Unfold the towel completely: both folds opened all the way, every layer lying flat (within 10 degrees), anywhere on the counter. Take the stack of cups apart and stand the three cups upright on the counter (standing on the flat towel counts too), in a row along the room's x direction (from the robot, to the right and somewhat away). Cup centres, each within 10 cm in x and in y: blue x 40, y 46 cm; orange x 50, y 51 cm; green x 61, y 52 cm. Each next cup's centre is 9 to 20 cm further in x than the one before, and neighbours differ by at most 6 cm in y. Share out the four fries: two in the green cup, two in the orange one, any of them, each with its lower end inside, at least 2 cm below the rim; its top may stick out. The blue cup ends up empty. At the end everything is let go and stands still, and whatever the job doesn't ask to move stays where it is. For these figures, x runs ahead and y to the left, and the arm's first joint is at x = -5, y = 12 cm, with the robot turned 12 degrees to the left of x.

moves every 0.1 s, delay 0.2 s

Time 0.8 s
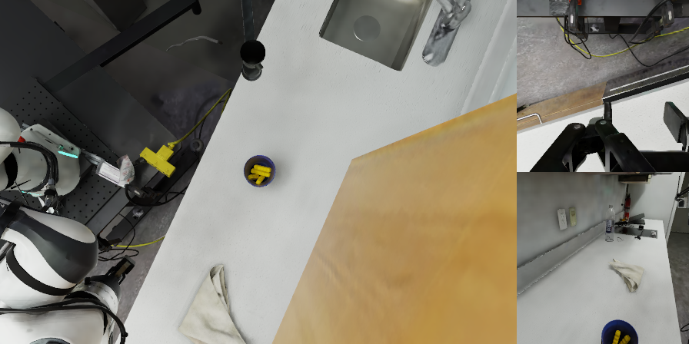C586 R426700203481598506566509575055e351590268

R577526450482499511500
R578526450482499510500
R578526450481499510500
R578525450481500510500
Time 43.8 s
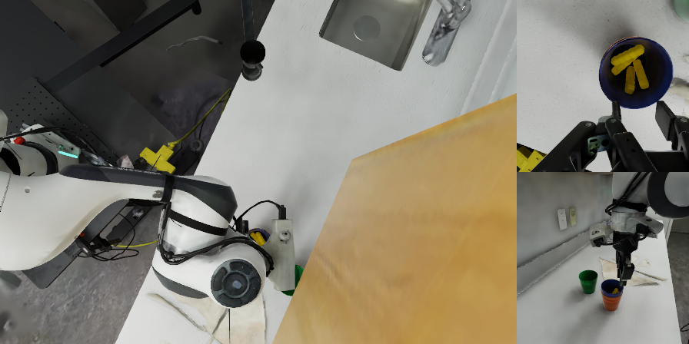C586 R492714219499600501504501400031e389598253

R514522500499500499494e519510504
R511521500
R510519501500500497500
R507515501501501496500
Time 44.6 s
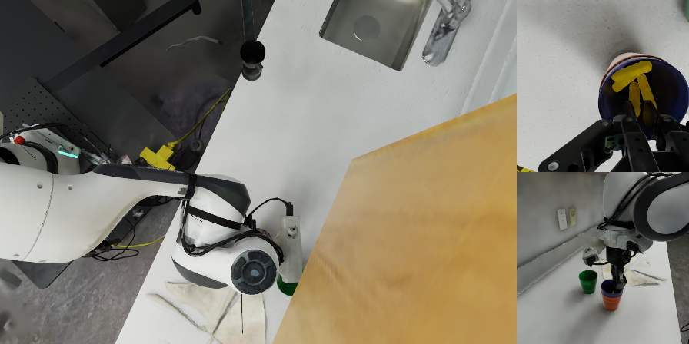C586 R494723218496600499504499400015e396602254

R501503502501500496500e499498509
R501503503501499496500
R502503504501499496500
R502503503502499496500
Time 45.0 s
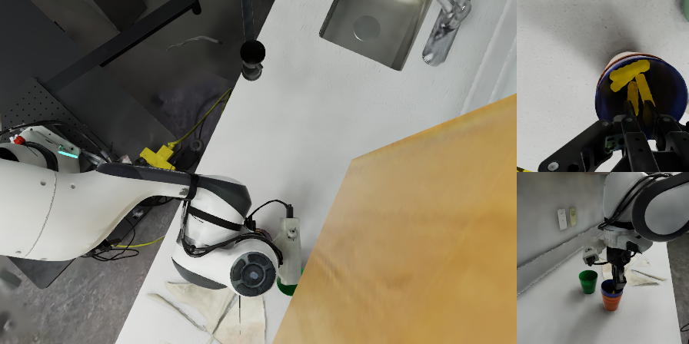C586 R494723218496600499502499400015e396602255

R502503501502499496500
R500503500501499496500
hold
R499500502
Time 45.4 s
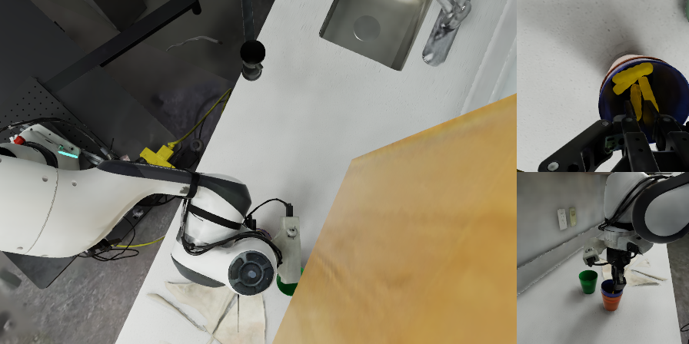C586 R495724218499600500503500400015e396602256

R498499503
R498499503
R498499503
R499499502
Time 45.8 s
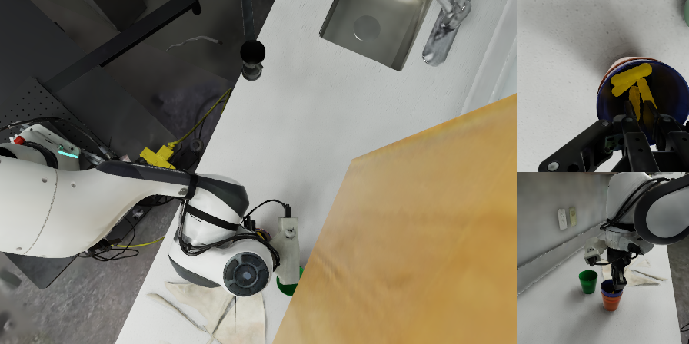C586 R495724218500600500503500400015e396602256

hold
hold
hold
hold
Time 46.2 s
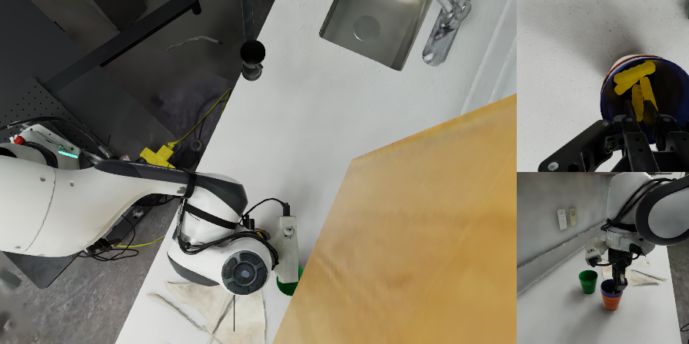C586 R494724219501600500503500400015e396602256

hold
R501499499
R501501499
R501502499
R501504499
R501506499
R501507499e507504506
R501508499e508504507
R501509499
R502509499
R502509498
R502509497
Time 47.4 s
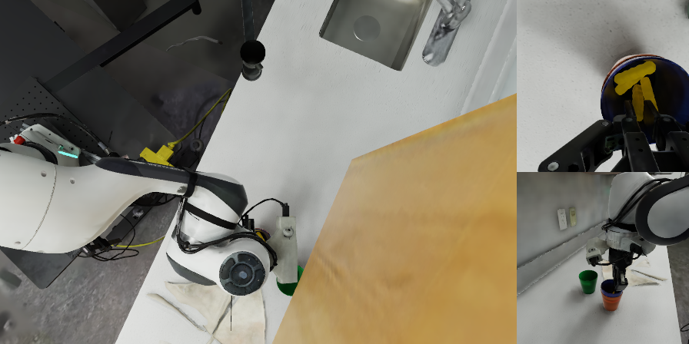C586 R494724219501600501503501400015e396602257

R502509497
R502509497
R502508498
R502508498
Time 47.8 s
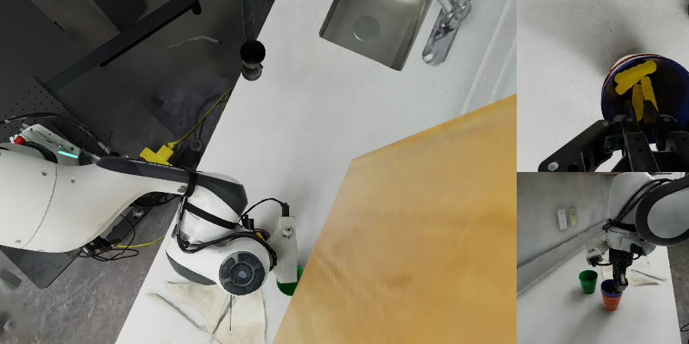C586 R494725219501600501503501400015e396602258

R502508498
R502508498
R502508498
R502508498
R502508498
R502508498
R502508498
R502507498
R502506498
R502505498
R502503498
R502501498
R502499498
R502499498e506503507
R502498498e506503508
R502498498
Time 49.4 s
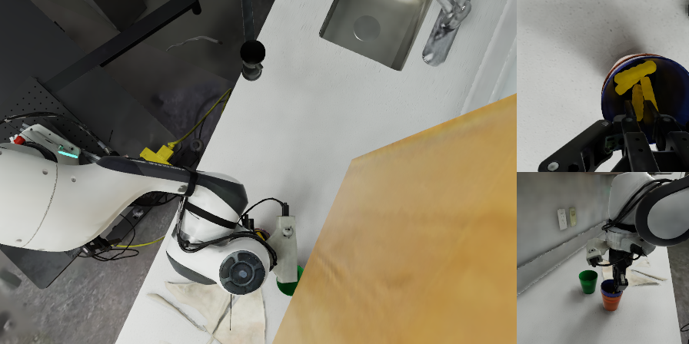C586 R494725219501600500503500400015e396602258

R502499499
R502499498
R502498498
R502498498
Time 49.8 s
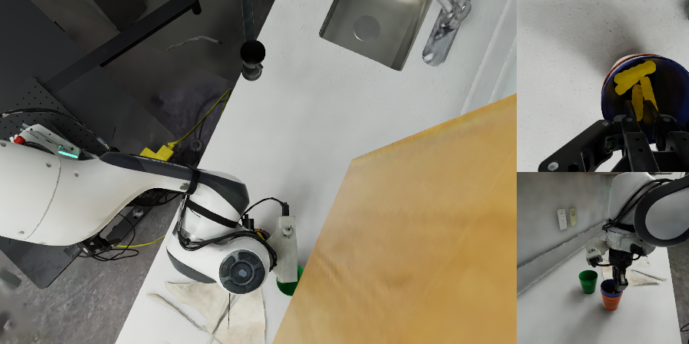C586 R494725219501600500503500400015e397602260

R501499499
hold
R499499501
R499499501
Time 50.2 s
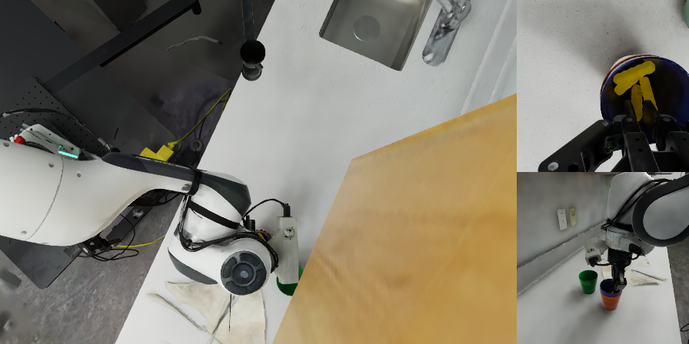C586 R495724218501600500503499400015e397602260

R499499501
R499499501
hold
hold
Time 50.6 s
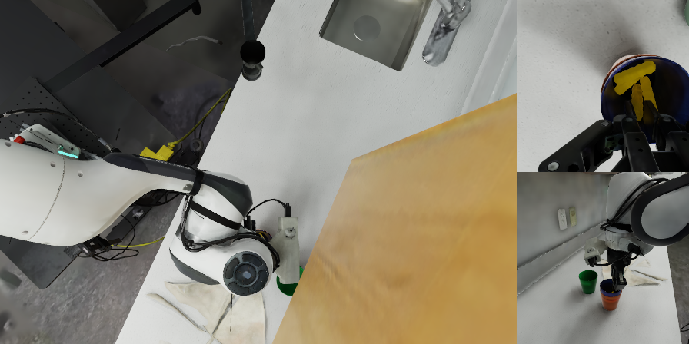C586 R495724218500600500503500400015e398602260

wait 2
R499498501
R499498501
R500497500
R500497500
R501496499
R502497499
R502497498e503501506
R502498498e503502507
R502498498
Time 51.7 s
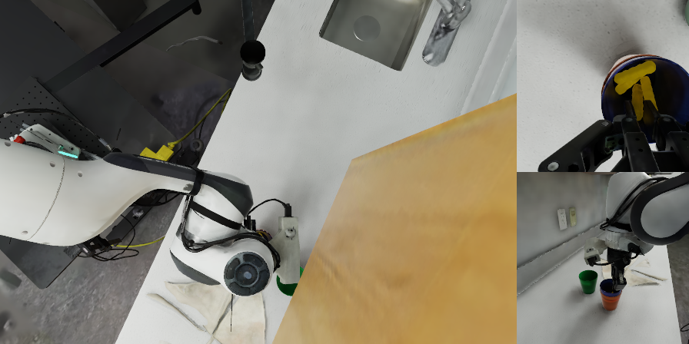C586 R495724219500600500503500400015e398602260

R502500499
R502501499
R502501498
R502501498
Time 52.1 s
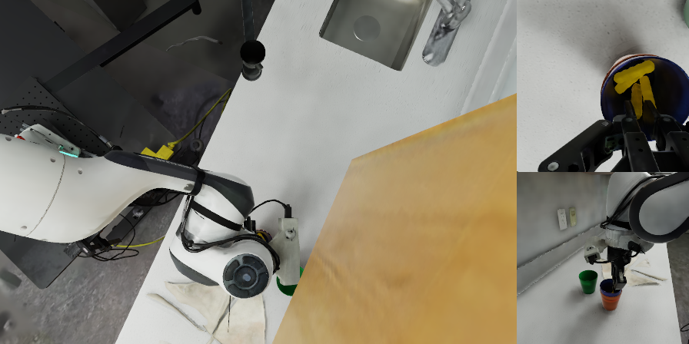C586 R495723218500600500503500400015e398603262

hold
hold
hold
hold
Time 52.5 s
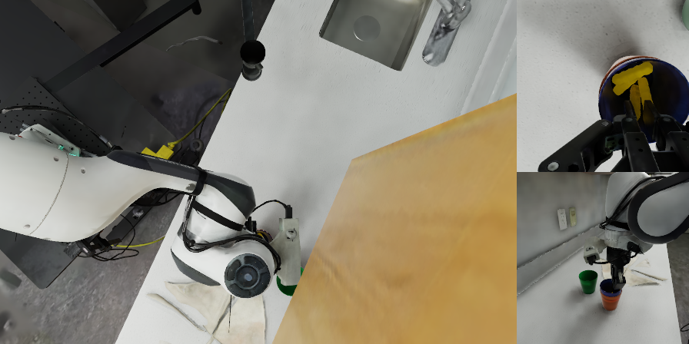C586 R496724218500600500503500400015e399603262

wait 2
R499500501
R499502501
R499503501
R499505500
R499507500
R499507500e506504506
R500507500e506504507
R500508500
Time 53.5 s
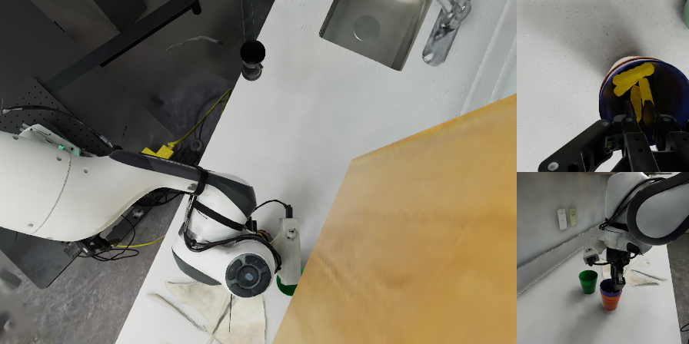C586 R496724218500600500503500400015e399603262

R499508500
R499508500
R499508500
R499508500
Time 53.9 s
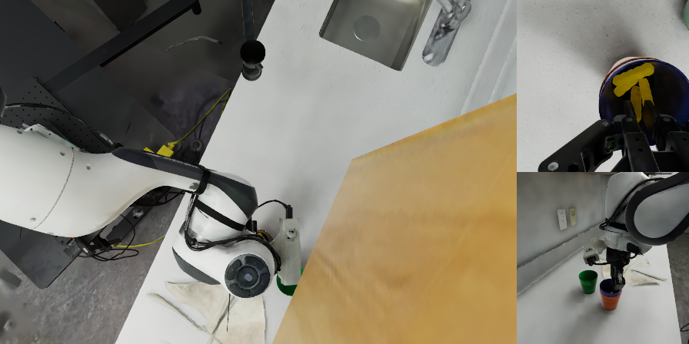C586 R496724218501600500503500400015e399604264

R499508500
R499508500
R499508500
R499508500
R499507500
R499507500
R499507500
R499507500
R499507500
R499507500
R499506500
R499505500
R499502500
R499499500
R500496500
R500493500
R502492501
R503492502e501501507
R504494502e503502508
R505496502
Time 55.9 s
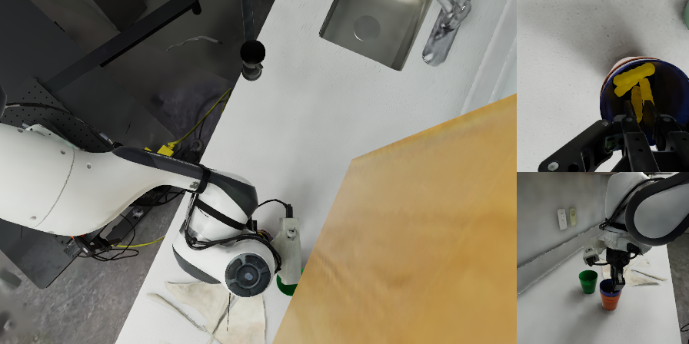C586 R496724218501600500504500400015e400604264

R505499502
R503501500
R502501498
R502501498
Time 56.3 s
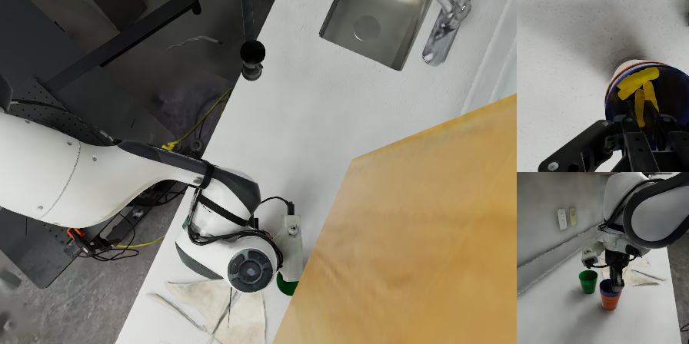C586 R497726220500600500504500400015e401605266

R502499498
R503498498
R503496498e502501503
R503495498e501501503
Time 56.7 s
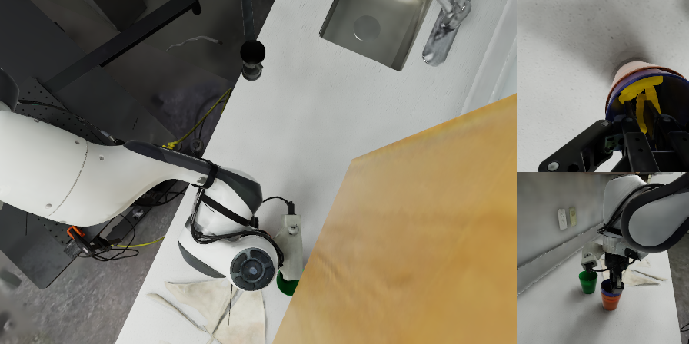C586 R497727220499600500503500400015e402606267

R503495498
R502495498
R502495498
R501496499
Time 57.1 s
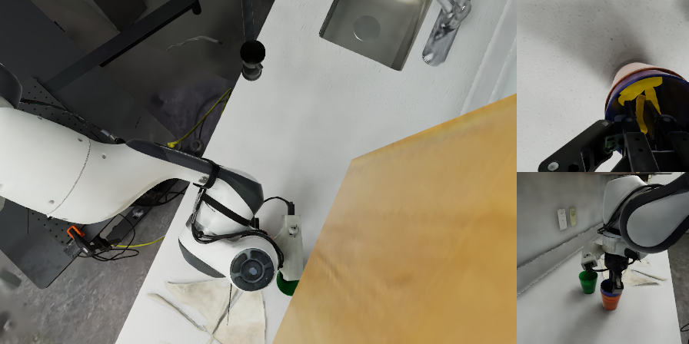C586 R497727219500600500504500400015e403606268

R500497500
R500498501
R499499502
R499499502
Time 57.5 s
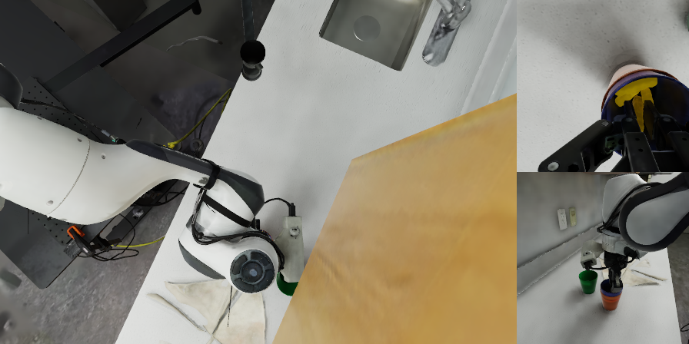C586 R497727219500600500503500400015e403606268

R499499501
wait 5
R499499502
R499499502
R499499503
R498499504
R497499503
R495499502
R494499502
R494499501e497498505
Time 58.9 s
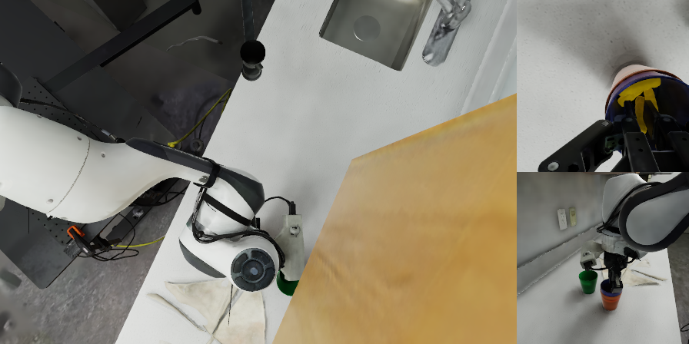C586 R498726220500600500504500400015e402606268

R494500502e497498505
R494500502
R495502502
R495503501
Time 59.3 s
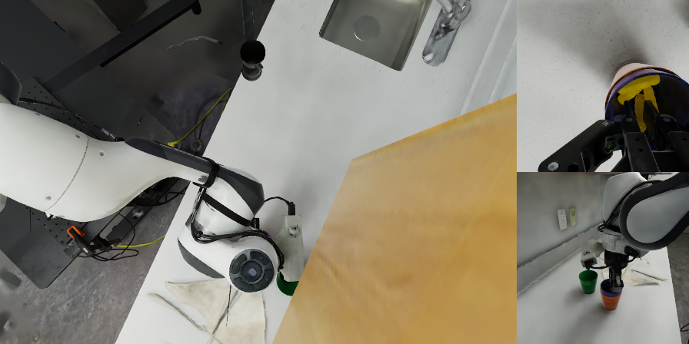C586 R497726220500600500503500400015e402606269

R496502500
hold
hold
hold
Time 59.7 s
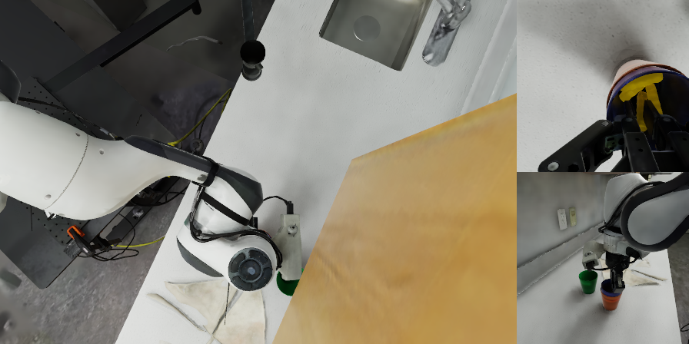C586 R496726220500600500503500400015e402605269

hold
hold
R502500500
R502500499
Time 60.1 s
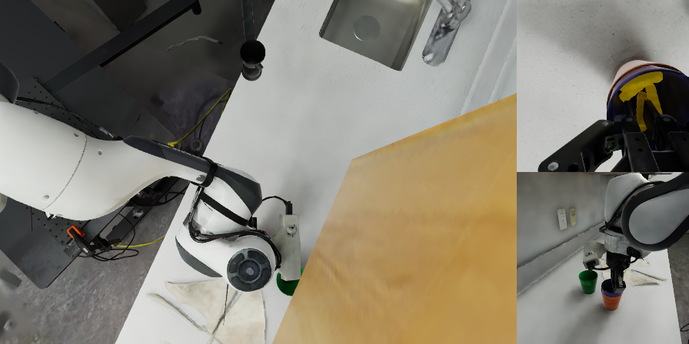C586 R495726220500600501503501400015e402605269

R502500499
hold
hold
hold
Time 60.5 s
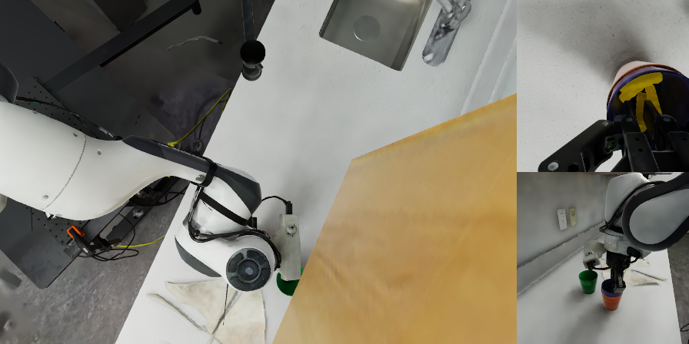C586 R496726220500600500503500400015e402605269

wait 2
R500501499
R501501497
R501501496
R502501494
R503501493
R504501491
R505501491
R506500491
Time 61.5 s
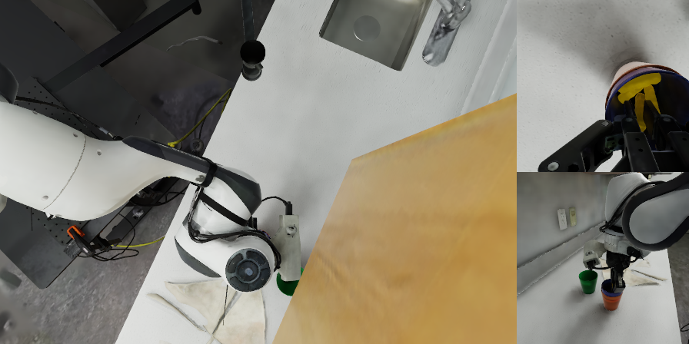C586 R496726219501600500504500400015e402605269

R506498492
R506491494
R505485495e501501504
R501476497e495496503
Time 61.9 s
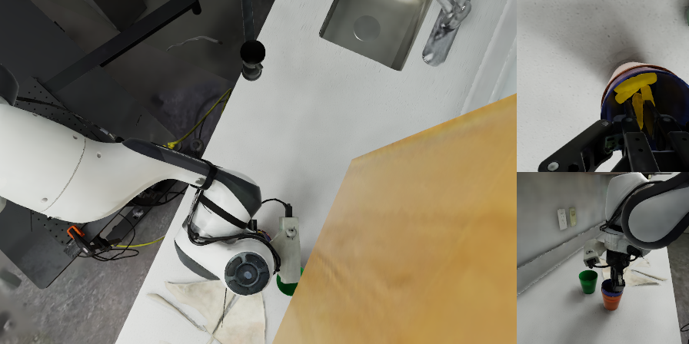C586 R496725218501600500503500400015e401605269

R496469500
R487468504501499503500
R478469505502499503500
R474475504501500503500
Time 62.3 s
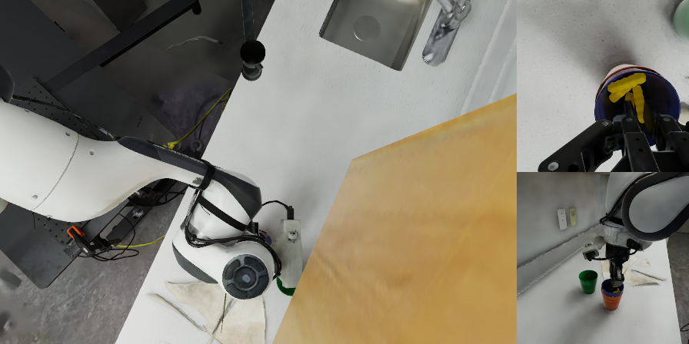C586 R497719217503600499504499400015e399603269

R473482504501501503500
R478489504501502504500
R484493504501502504500
R489496502500502504500
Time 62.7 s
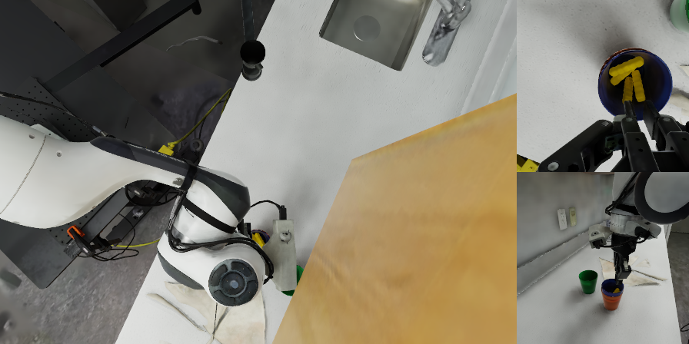C586 R492714218503600500505500400015e393600268

R492496501499502504500
R493496500499502503500
R494496500499502503500
R495496500
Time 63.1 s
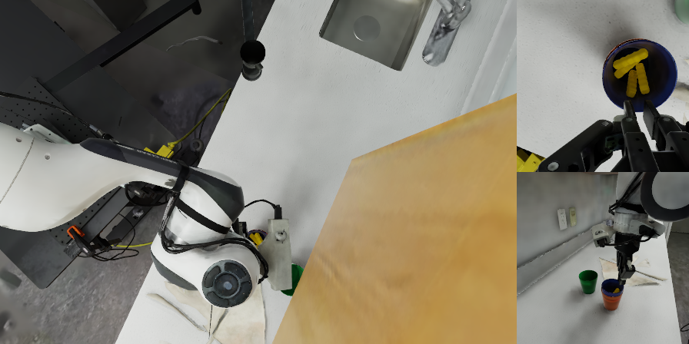C586 R491714218502600501505501400015e391599267

R497496500
R499497499
hold
hold
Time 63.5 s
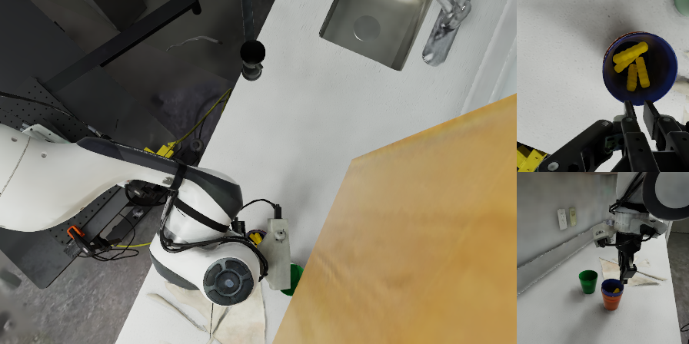C586 R489713219500600500503500400015e391598267

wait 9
R503503500
R506505500
R513509501
R520513502
R523517503
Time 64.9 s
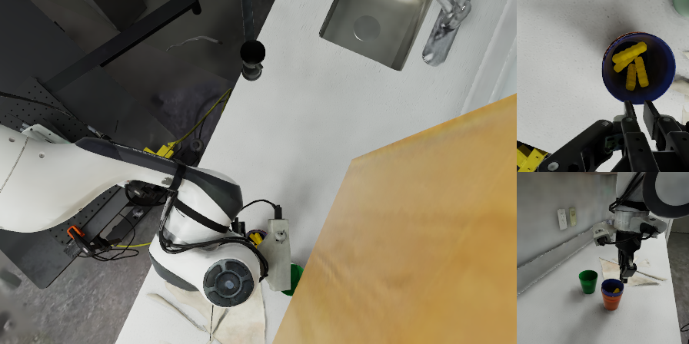C586 R490712218500600500504500400015e392599267

R523521502
R518524499
R513526498e525518510
R508525497e521515508
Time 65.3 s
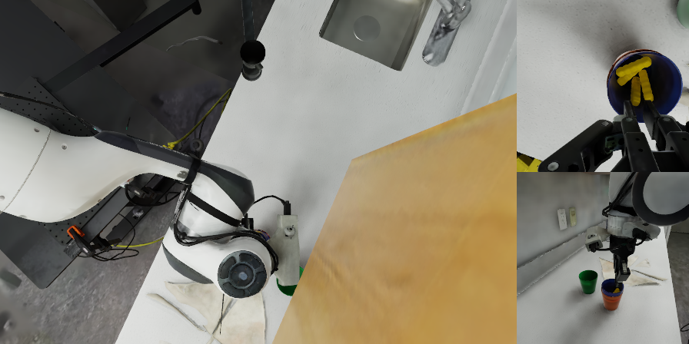C586 R495716220500600499503499400015e396602270

R506524497
R505519495
R505516495
R505512494500498497500
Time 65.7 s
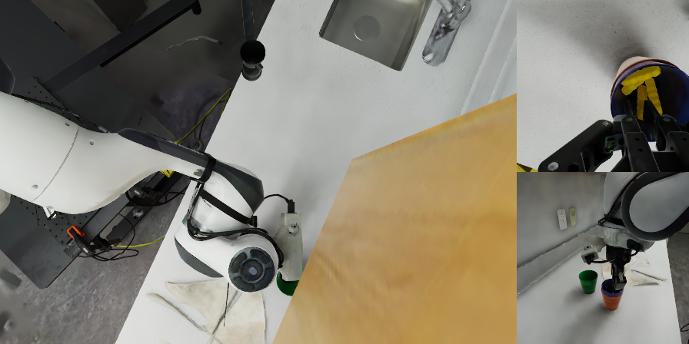C586 R495722221497600500502500400015e401605272

R504510494500498497500
R504508495500499497500
R504507495500499496500
R504506495500499496500
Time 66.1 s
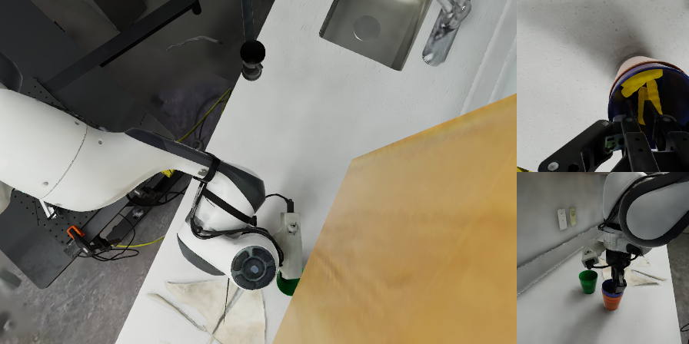C586 R495724221497600500503500400015e402606272

R504506495500499496500
R503506495500499497500
R503506496500499497500
R502506496
R501505497
R500503499
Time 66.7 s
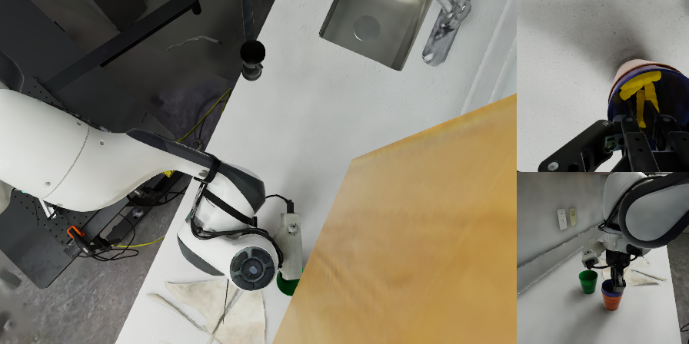C586 R496725220499600500504500400015e402606272

hold
hold
R501499502
R501499502
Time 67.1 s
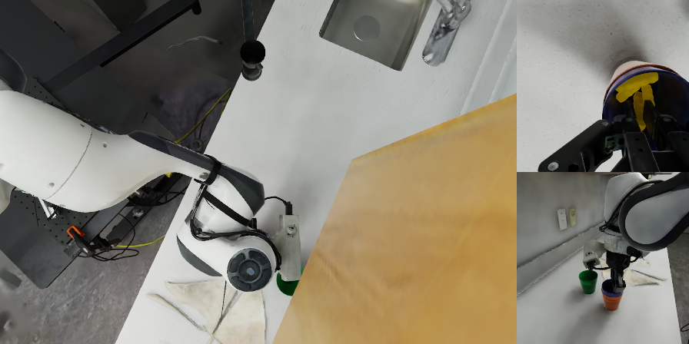C586 R496726220499600500504500400015e403606272

R501499502
R501499502
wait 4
R500498499
R500498498
R500497496
R500497495
R500497495
R500498495
R500498497
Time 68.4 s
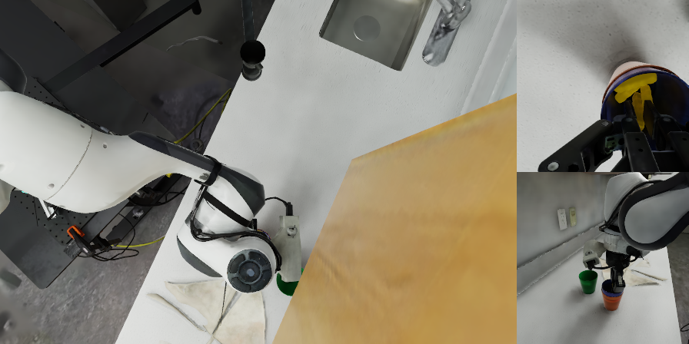C586 R496726219500600500504500400015e403606272

hold
hold
hold
hold
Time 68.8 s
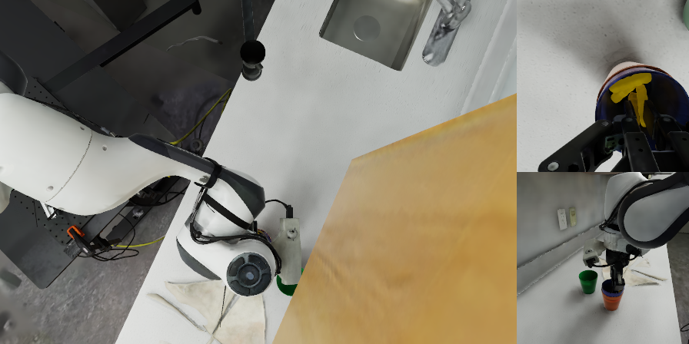C586 R496725218500600500503500400015e403606272

R499500501501500500511
R499500501501500500511
R499501501501498500509
R499501501500496500500
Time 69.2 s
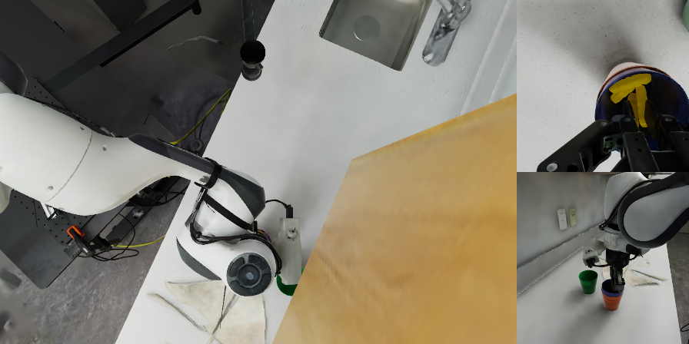C586 R496725218500600500504500400026e403606272

R500502501500492501500
R500502501500489500500
R499502499500490500500
R498502498500492500500
